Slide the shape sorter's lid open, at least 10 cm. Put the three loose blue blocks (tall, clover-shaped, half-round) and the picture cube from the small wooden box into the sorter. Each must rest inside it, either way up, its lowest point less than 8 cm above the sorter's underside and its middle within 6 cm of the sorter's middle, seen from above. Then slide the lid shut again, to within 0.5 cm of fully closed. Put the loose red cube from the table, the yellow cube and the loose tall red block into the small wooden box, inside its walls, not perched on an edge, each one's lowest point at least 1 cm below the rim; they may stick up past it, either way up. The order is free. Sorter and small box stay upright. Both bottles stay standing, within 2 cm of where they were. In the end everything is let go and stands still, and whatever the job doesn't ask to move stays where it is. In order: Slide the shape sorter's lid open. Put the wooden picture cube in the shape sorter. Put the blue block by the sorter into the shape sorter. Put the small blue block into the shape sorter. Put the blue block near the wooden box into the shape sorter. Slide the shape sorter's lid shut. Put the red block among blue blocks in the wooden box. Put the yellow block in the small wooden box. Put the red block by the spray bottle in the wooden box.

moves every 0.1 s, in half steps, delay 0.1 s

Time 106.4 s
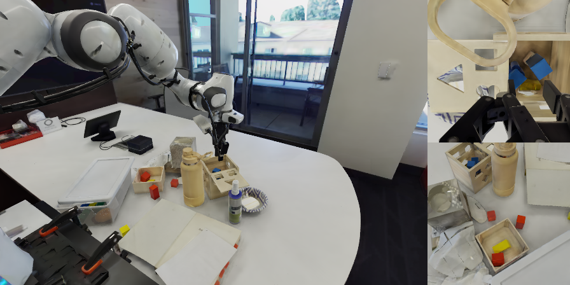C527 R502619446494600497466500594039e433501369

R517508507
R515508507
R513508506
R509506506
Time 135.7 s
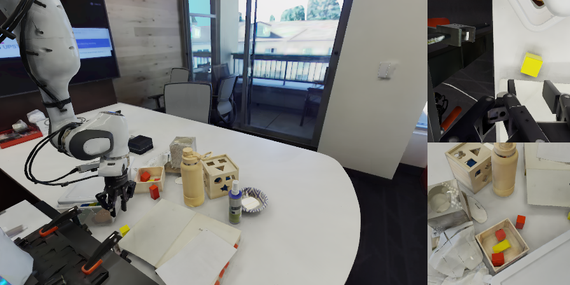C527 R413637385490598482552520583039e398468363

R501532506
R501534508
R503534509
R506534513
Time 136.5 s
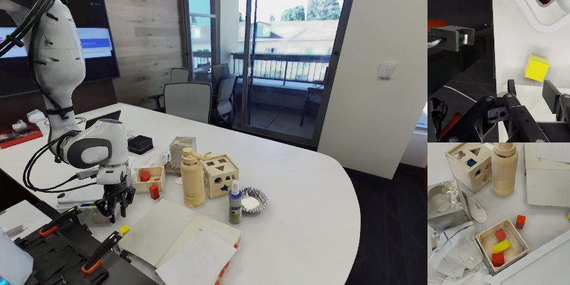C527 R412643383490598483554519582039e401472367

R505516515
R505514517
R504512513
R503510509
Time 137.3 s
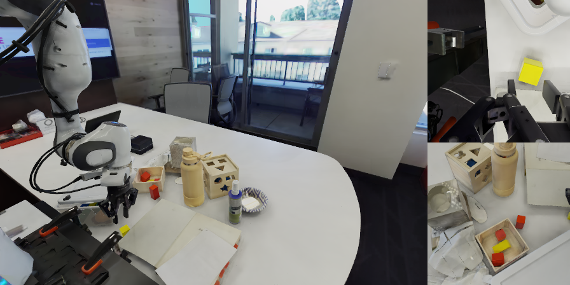C527 R413646386489598484554520582039e403475369

R500496498
R500496498
R500496498
R500496498
R500496498
R500496498
R500496498
R500514500500502500519
R501532504500502500519
R501550504500502500515
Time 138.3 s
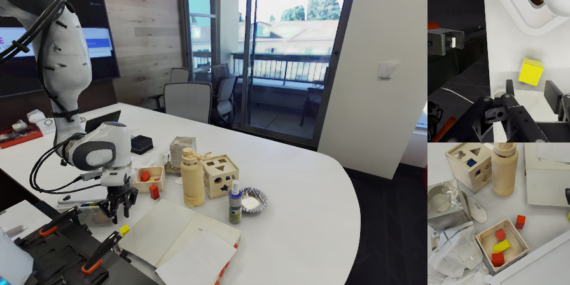C527 R413646386489598484554520582043e403475369

R501560504500500500506
R499564504
R499552504
R499546504
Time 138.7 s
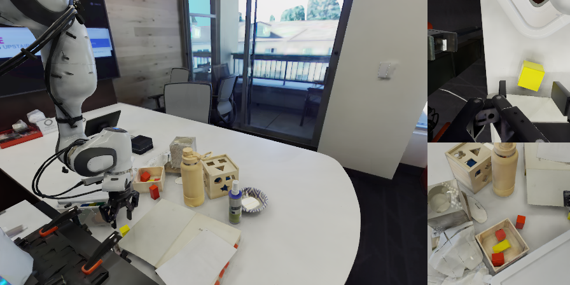C527 R413651385490598484555519582058e405480372

R501538506
R501534506
R499534506
R499534504
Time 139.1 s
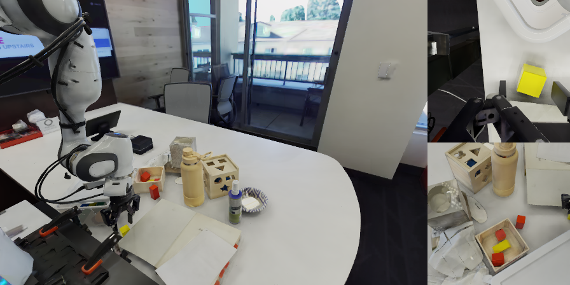C527 R413655385490598484554519582058e407484375

R499534504
R499532504
R499526504
R499520504
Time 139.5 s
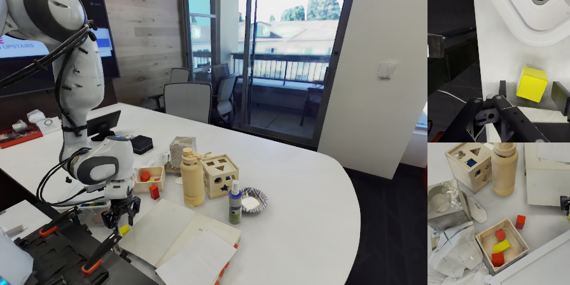C527 R413658385490598484554519582058e408487377

R499516504
R499512504
R499510504
R500508502
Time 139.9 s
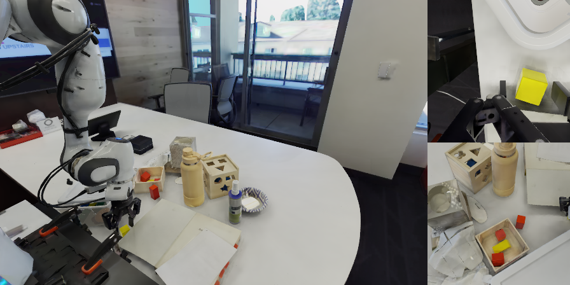C527 R413660385490598484554519582058e409488377

R500504502
hold
hold
hold
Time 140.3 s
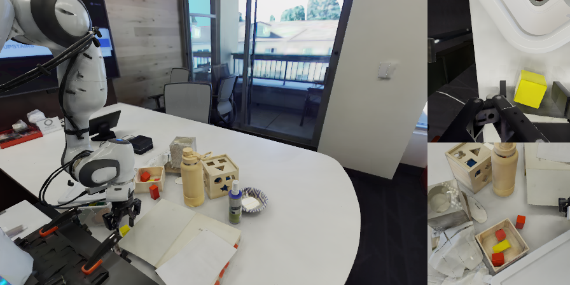C527 R413661386489598484554519582058e409489378

hold
R500498500498500500460
R500498500498500500460
R500498498498500500460
R498498498498500500460
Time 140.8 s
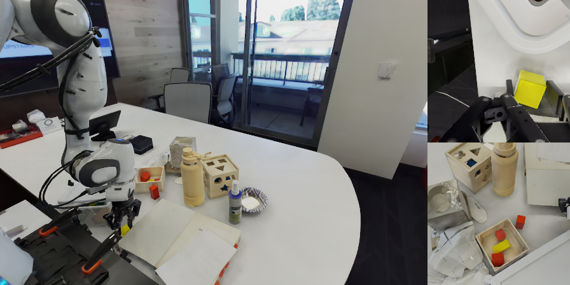C527 R413661386489598484555519582039e409489378

R498498498498500500466
R498498498498500500469
R498498498498500500469
R498498498498500500469
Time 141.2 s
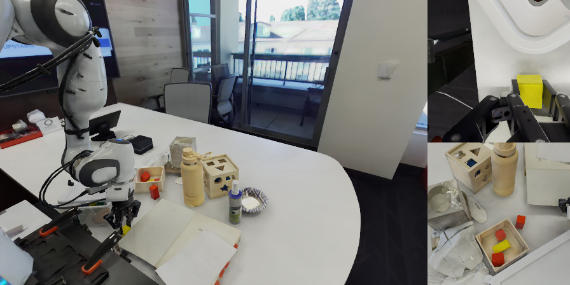C527 R413661386489598484555519582032e409489378

hold
hold
hold
hold
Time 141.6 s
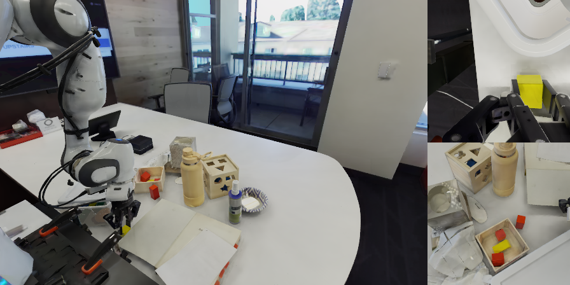C527 R413661386490598483554519582031e408489378

hold
hold
hold
hold
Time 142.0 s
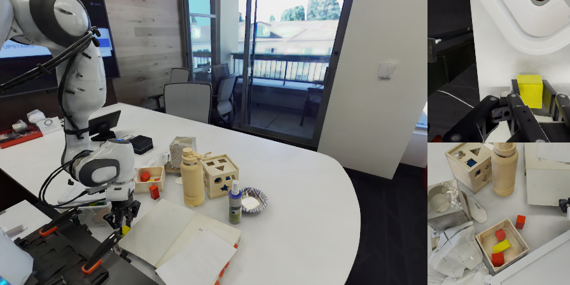C527 R413661385490598483554520582031e408489378

hold
R501460504502496502490
R501424508502490502490
R502398523501484504490
R502382533503476505490
R501392553503470505490
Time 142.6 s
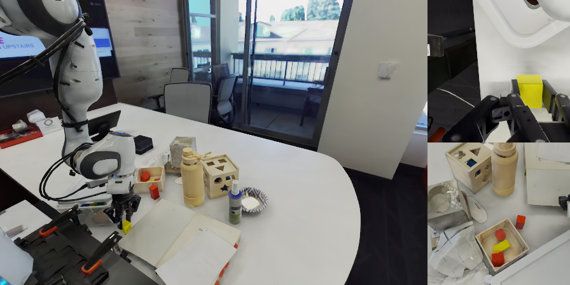C527 R414653388489598482552521583031e405483374

R503408565503468505490
R505436574503466505490
R510458583503466507490
R513478573501470506490
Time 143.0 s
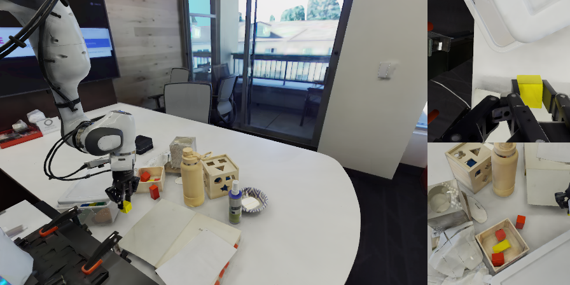C527 R413640399488598482541521589031e399472367

R517488578499468506490
R516492584499466504490
R513496586499466504490
R508498591499466504490
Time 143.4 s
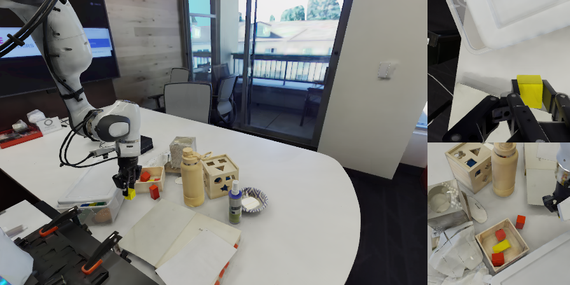C527 R414635409487597481530522593031e398472367

R504502594499464506490
R502506592499466506490
R497506595499466506490
R495508597499466506490
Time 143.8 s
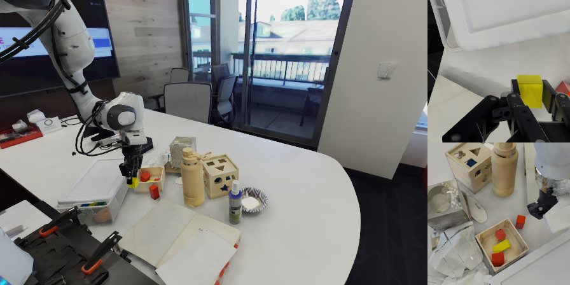C527 R413631423488597479514522596031e397474369

R493508594499468506490
R493508598499470506490
R490510600499470506490
R491512596499472504490
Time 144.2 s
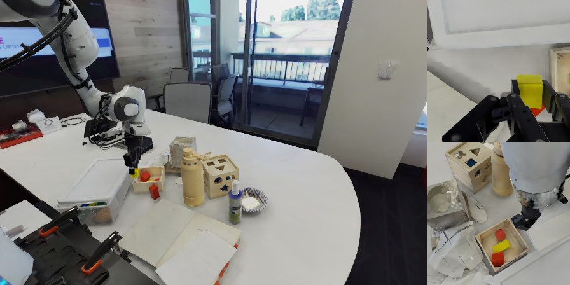C527 R410628436488597477501523597031e397478373

R492520594499474504490
R495528588497476504490
R497532577498480502490
R502546557500484502490
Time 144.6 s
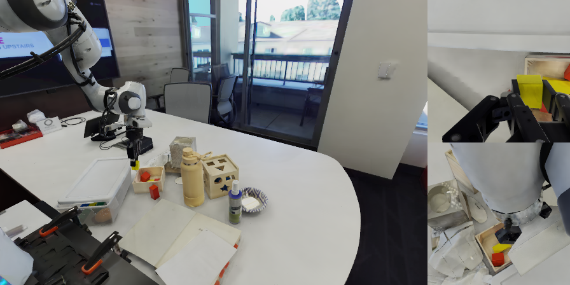C527 R407627448488596475491524597031e396483378

R508556538500488502490
R510558522500490502490
R512556514500492500490
R512548514500492500490
